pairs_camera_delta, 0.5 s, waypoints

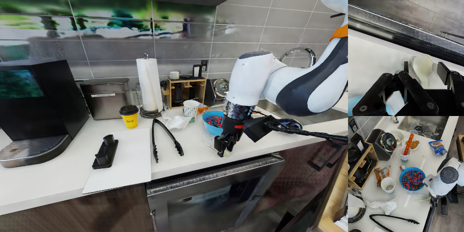R 202 140 471, 0 87 49, -85 25 -46, 54. Camera 370, 0 -87 -49

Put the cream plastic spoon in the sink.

position x=+0 y=+13 z=+6 rotation rx=-0.1 ry=+0.0 rz=+0.0 grip=+1
